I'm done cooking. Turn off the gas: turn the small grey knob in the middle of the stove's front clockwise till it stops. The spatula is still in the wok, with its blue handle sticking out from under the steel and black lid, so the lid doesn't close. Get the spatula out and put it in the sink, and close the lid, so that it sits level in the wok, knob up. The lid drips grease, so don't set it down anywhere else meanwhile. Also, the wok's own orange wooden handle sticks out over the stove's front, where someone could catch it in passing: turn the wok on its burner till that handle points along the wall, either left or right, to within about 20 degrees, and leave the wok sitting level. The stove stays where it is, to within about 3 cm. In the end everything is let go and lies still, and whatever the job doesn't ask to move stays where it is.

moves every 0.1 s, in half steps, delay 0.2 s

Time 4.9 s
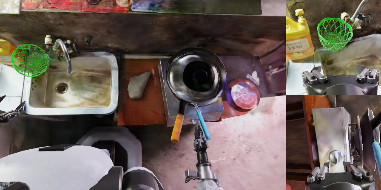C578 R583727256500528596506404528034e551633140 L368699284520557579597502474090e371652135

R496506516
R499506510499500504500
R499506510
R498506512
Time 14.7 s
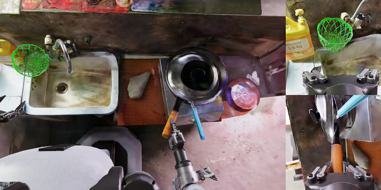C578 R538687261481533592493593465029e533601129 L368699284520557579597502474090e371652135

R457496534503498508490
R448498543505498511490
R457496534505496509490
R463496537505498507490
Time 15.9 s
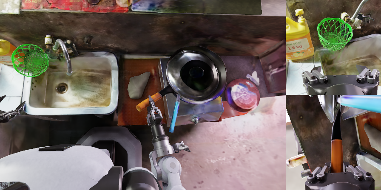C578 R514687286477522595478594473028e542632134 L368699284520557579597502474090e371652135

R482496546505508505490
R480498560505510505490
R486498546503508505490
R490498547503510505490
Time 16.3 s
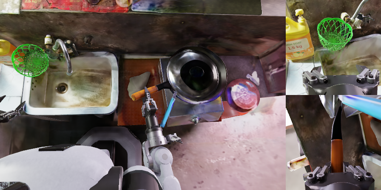C578 R509686297481518597473594477028e540647139 L368699284520557579597502474090e371652135

R490500561504512503490
R492500547504510503490
R496500544504510503490
R497502548502512502490
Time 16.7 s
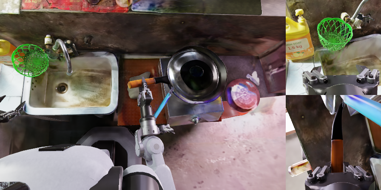C578 R507686307488515598470594482028e537662147 L368699284520557579597502474090e371652135

R497502550502512502490
R500504528502508502490
R501504522502506502490
R503504525500508502490
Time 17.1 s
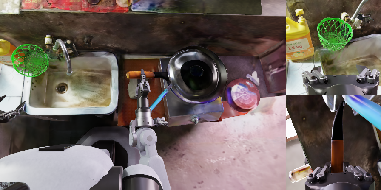C578 R506685315495513599469594486028e533673153 L368699284520557579597502474090e371652135

R505504525500508502490e502524529
R503504521500506502490e511516526
R502508516500504500490
R502508514500504500490
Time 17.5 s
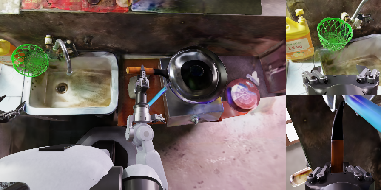C578 R506685321500512599467594488028e531678159 L368699284520557579597502474090e371652135

R504506515500506500490
R504504515
R504504513e512508518
R503506506e514502512
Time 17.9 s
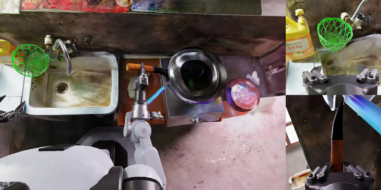C578 R506685324502511599467594490028e531681162 L368699284520557579597502474090e371652135

R504506501
R504506501
R504506501
R504506499
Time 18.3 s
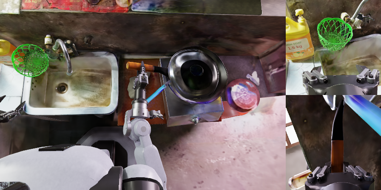C578 R506685325503511599467594490028e533682164 L368699284520557579597502474090e371652135

R504506499
R502506498
R502506500
R502506500
R502504498
R502504498
R502506498
R502504498
R502504500504502501490
R502502500510502501490
R500502498506502501531
R500502498502500500531 Le488488498
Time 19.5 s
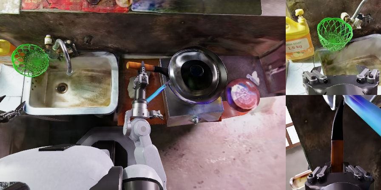C578 R507685325503509600466594493028e532682164 L368699284520557579597502474090e371652135

R498492502504498501524 Le488488498
R498486502504500501507
R498484502
R496482501
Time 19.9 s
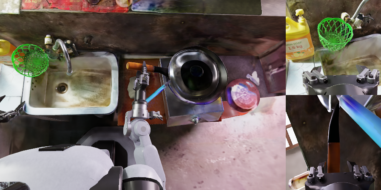C578 R507688324504509599466594493057e532681163 L368699284520557579597502474090e370651135

R496486501
R498490502 L527512506498506500495
R498494502 L555524510494512499495
Re517496506 L550520507494510499500
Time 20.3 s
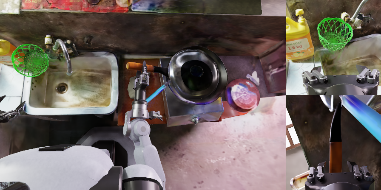C578 R507686325504508600466594494057e532681163 L369700284520558579596502474090e369651135

R500490472498500500505e525474479 L551518509496510499494e455494518
R498484441494498497505 L559526510494512499495e444494527
R501486448 L554522505494510497500
R519484462500496488500 L552520507494510497494
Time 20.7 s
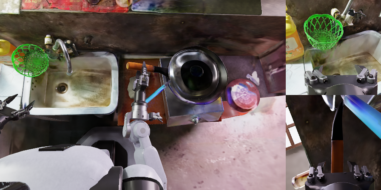C578 R507685321504509600466594493060e534679161 L379705286526561575594501467083e362652139

R535482466503490476500 L561524510492512499494e448510539
R530488474503492480500 L549518511496510499500e446500537
R532490484503492478505 L552520507496512499494
R536488487506490473505 L559528508492512499495
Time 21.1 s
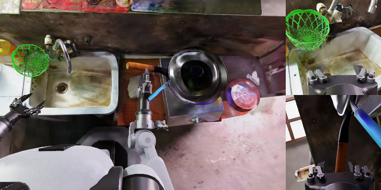C578 R510681313500508600476597492062e541668153 L390709287532564570592498460076e353653145

R534492490503492478500 L547520508494510499500
R534498490503492478500 L549518509496510499494e453506550
R540490489506490473500e529456492 L557524508494512499495e445508565
R533496492503492478500 L550520503494510499500
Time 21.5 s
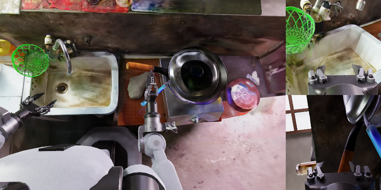C578 R516678311494505600492599494066e548659151 L400713289537566565589496454071e347657153

R535494493505492478500 L550516507494508499495
R538492489508490473500 L564516507494512499495e464520572
R533498492503494478500 L552508507496510499500e454502568
R533496492503492478506 L552508503494510499500
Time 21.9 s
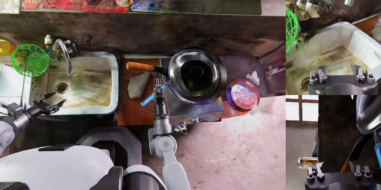C578 R522676309488502599509600499066e553651150 L411717290542569559585493448065e340660164

R538490491506488473506 L564508503494512499500
R535496495503492478500 L552506503496510499500e458492587
R535498495505492478500 L552502501496510499494e461490594
R537494493508490473500 L564498501494510501494
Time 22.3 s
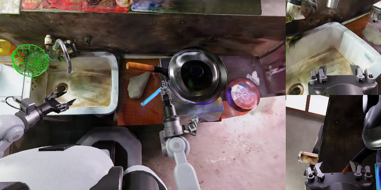C578 R529675307481501598525597504071e558644149 L423719291547570554581490443062e331660181

R535500497503494478500 L552496501496508501500
R533498498503492478500 L553490499498510500500
R535494497506488473500 L563486498496510499500
R534498499505492478500 L550488501498508500500e494494586
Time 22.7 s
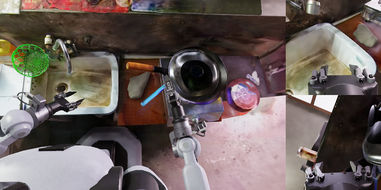C578 R535674306475501597540591509071e560639150 L434718291550572548578488438057e326660199

R533500498505492478500 L549484499498508500500e499494585
R534500499506490473500 L557480496496508501500
R532500500505494478500 L548478501498508500500
R530500502505492480505 L553474497498508500500
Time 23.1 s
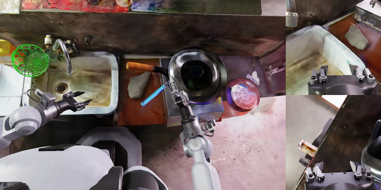C578 R540673305468502595555582516071e563636151 L444716290552574543575485435057e326659215

R532500500506488475505 L557474496498506502500
R532500502503492478500 L549474497500506500500
R532502502503494478500e511496510 L549476495498506498500
R532502502506490473500e512498514 L559474496498506500500e536502580
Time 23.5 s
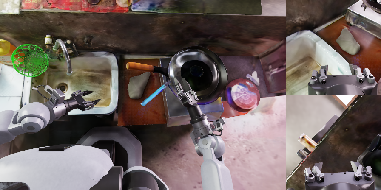C578 R546673305462505592566572523075e566633153 L455711290554574540572484432057e330661231

R529498506505492478500 L549478499e530494573
R529498506505492478500 L548478503500504500500
R530502504508488473500 L557478500498504500500
R527502506505492480500 L548480501498504500500
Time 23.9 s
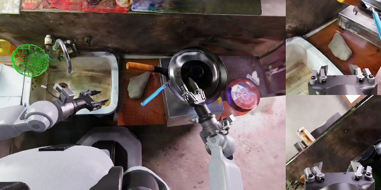C578 R552674305458509590575559529076e569632156 L466706289556575537570483430057e337661244

R527502506505492480500 L548482503e542488564
R530502504506488473500 L558480504500504500500e552484576
R528500504505492478500 L548482503
R528500504505492478500 L548486505
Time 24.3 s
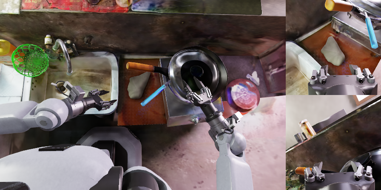C578 R557675305453514587582544537076e572631159 L477702288557575534568481429057e346664255

R530504504506490473500 L560484504498500502500e562484563
R527500508505492480500 L550486503e546466563
R525500506505492480505 L547486512
R530502504506488473505 L558488506
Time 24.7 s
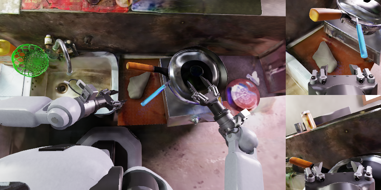C578 R563676305450519585585529543076e574629162 L488699288557575533567480428057e358662267

R525500506505492478500 L550488505e546472545
R525502507505492478500 L550490507e546460549
R527506506506488473500 L559486512
R523500507505490480500 L548490505
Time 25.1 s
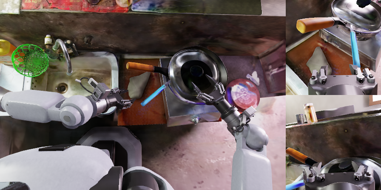C578 R568677306449525582586513550080e577627165 L499696289557575533567481428057e369658276

R521504507505492480500 L545490508e542462534
R519508509505490476500 L549490509e547450539
R517504510505490480500 L547488510
R507500507503494490500 L525496506
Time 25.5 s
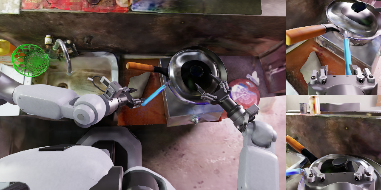C578 R573679306448531579583497556080e579626169 L509694289557575533567481428057e379653283

R505502505503496490500 L522496505e518466519
R503506506504496488500 L524496505e519458521
R505504509503496490500 L523494507
R501502508501494492500 L518498504
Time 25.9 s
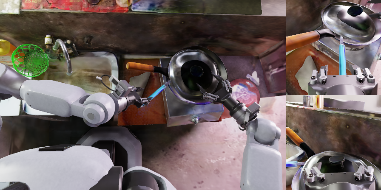C578 R575680307448535578580488559080e580625171 L516692290557575533567481428057e387647287

R501502506501496492500 L514498504
R499500506503496494500 L512498504e509476509
R499502506503496494500 L512496504e509472511
R501504506501496494500 L511496506
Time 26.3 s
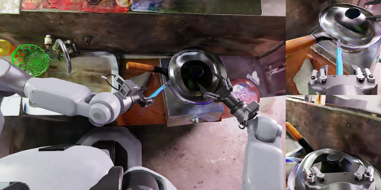C578 R576681308448537577578483560080e581625172 L520691290557575533567481428057e391644289

R501502506501498496500 L512498504
R499500504503498496500 L508500501
R497498504
R497498504 Le495490503
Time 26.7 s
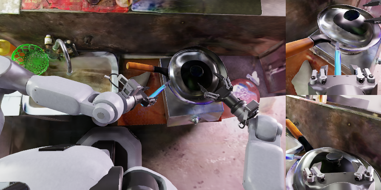C578 R577682309449538577577480561080e581625173 L522691291557575533567481428057e393641290

R497498504 Le495490503
R497498504
hold
hold
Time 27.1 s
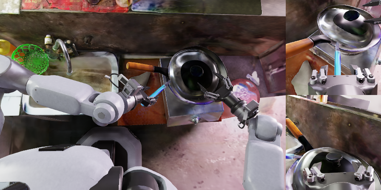C578 R576682309448538577576479562080e582625174 L522691291557575533567481428057e394640291

hold
R483506518 L513520508500504498500
R467514536498498500500 L528542516501508496500
R454518542 L526556520500506498500
R458518543498496500500 L526554520502506500500
R468516528 L518536515
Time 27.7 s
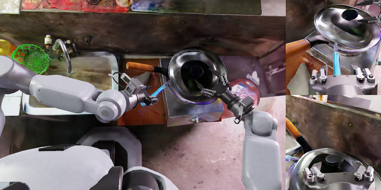C578 R573683314448539576576479562080e583624177 L526695293560574531564480425057e394641290

R479512519 L513524512
R491508509500500500460 L507510505500500500460
R495502503500498500460 L502506500500500500460
R498500500500500500465 L500502500500500500460
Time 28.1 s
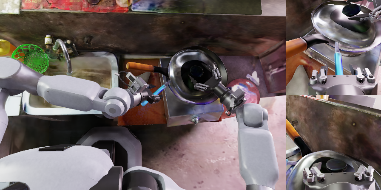C578 R567686320447539575575479563075e585623183 L530702295560574530562481424052e396643290

R500500500500500500482 L500500500500500500473
R500500500500500500482 L500500500500500500481
R500500498500500500482 L500500500500500500481
L500500500500500500481
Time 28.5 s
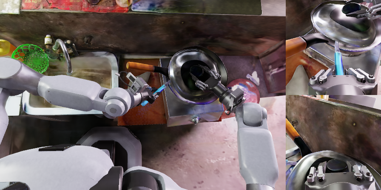C578 R567686320447539575575479563055e586622183 L530702295560574530562481424020e397643290

R500478498
R500458498
R503432505499500496490 L498488498503500496490
R503424506497500492490 L496478497505500495490
R503426508499500492490 L495474495505500493490
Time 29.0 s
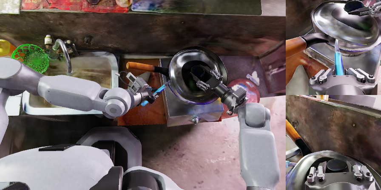C578 R567684319447541575575481563055e585623181 L530702295560574530562481424020e397643290

R499456504 L498482498
R499464504503498496490 L498484498
R502466500499500496490 L500482498503500496490
R501460504 L500482498
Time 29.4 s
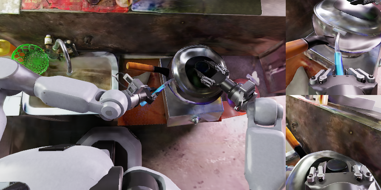C578 R568673319449546573574479564055e584623179 L529699295562571532562481424020e394643289

R499466504501500496490 L500484500505500497490
R500474502 L500486500e495510495
R499474504 L500488500e495510495
R500478502500498498490 L500490498
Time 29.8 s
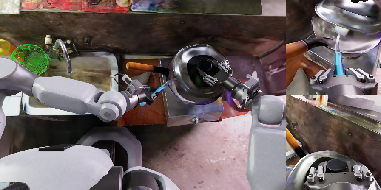C578 R569668319451549572573478564055e584623179 L529697294564570533561481423020e393643289

R502478502 L500488500503500496490
R501476506500500498490 L500490500
R501480506 L500492498
R497484504 L500494498
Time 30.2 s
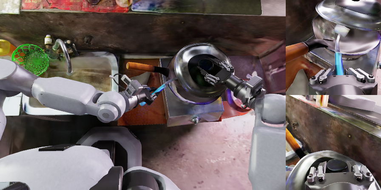C578 R569665319451550572573478565055e584623179 L529696294564569534561481423020e393645289

R495490503 L500496500
R497490504 L500496500
R497492504 L500496500
R497492504 L500496500
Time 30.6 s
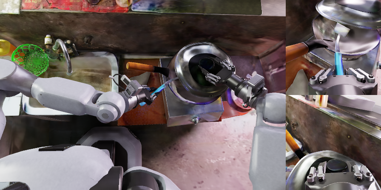C578 R569664319452550572573478565055e584623179 L528695294565568534561481423020e392645289

R498494502 L500496502
R500494502
R500496502
hold
hold
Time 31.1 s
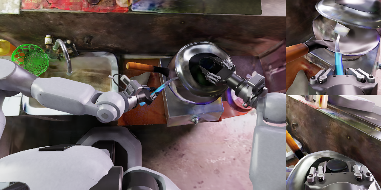C578 R569663320451550572573477565055e584623179 L528695294565568534561481423020e391644289

hold
L479482491503504494490
L456464480505510491490
L460470482505508493490
L458474482505512495490
L446472483505516495490
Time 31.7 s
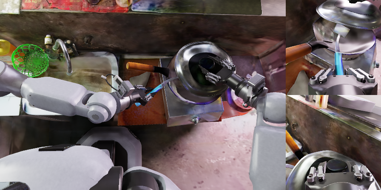C578 R569663320451550572573477565055e584623179 L523691293568565533558480421020e384643288

L445476488505514497490
L443488488502518498490
L432496493502524498490
L425500502502522500490
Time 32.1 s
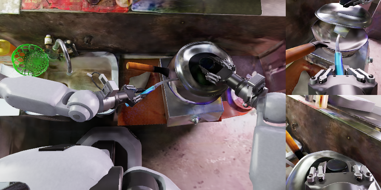C578 R569663320451550572573477565055e584623179 L514686289574561527548480414020e369638285

L425502500502522502490
L428502498500522502490
L425504502500522502490e429440460
L453504506502512502490e462448481
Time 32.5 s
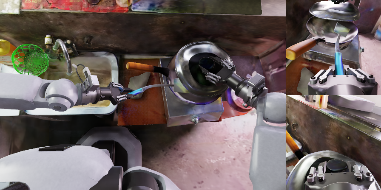C578 R569663320451550572573477565055e584623179 L499685288579560514531480407020e351631279

L451508507502506502490
L438508494500512500490
L424512498500512502490
L454508500500506502490
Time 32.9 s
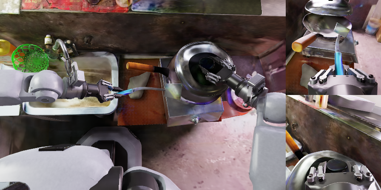C578 R569663320451550572573477565055e584623179 L488685287579560505521481404020e341622272

R500520500 L456508498500504500490
R502540500 L441510490e460476454
R503556496 L424514494500502502490e453476443
R503538496 L452510493
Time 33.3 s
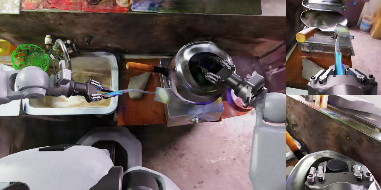C578 R569665320451549572572476565055e584623179 L477686286580560501515481403020e332619264

R501538496 L457510492
R500544498 L441512486
R503558496 L427516488
R503538496 L457510492
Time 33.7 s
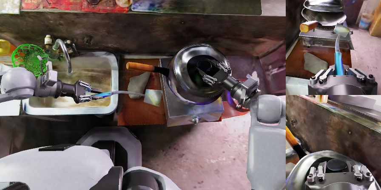C578 R569672320451549572573476565055e584622180 L465688285579561500514482403020e325616254

R501534496 L457510492
R500536498 L441512486
R501546496 L427520490498496500490
R501530496 L457512492
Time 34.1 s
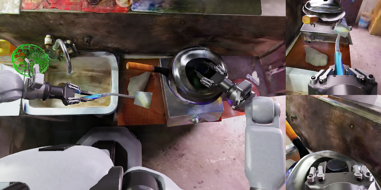C578 R570678320451549572573477565055e585622181 L456689283579561500514482403020e319615244

R501522496 L456518496500496502490
R500522498 L442524496502496502490
R499526496 L430530498499492504490
R499520496 L456520500498494502490
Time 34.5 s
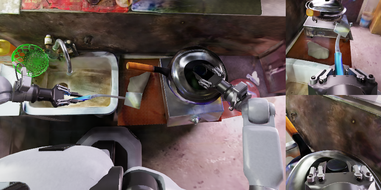C578 R570685320451549572573477565055e586621183 L443692282579561502515483403020e315614232

R501514496 L457524504500494502490e493506461
R500514498 L445534507503492505490
R501516496 L432540513503488505490
R501514496 L461524507502492502490
